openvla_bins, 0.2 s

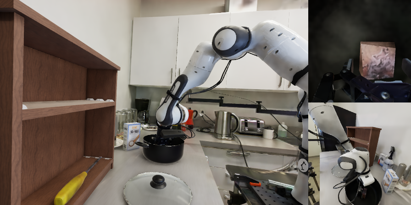R 37 306 885, -11 98 16, -90 -3 -43, 87. Camera 354, 5 -100 -4

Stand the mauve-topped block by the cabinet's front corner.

128 128 128 128 128 128 138
